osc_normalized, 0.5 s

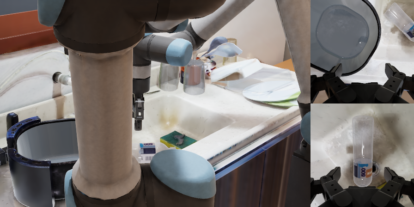R 478 4 40, 2 4 -100, 82 -58 -1, 85. L 362 215 195, 0 1 -100, 9 -100 -1, 85. Camera -449 796 636, 67 -63 -40, -69 -73 0

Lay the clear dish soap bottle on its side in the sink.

done
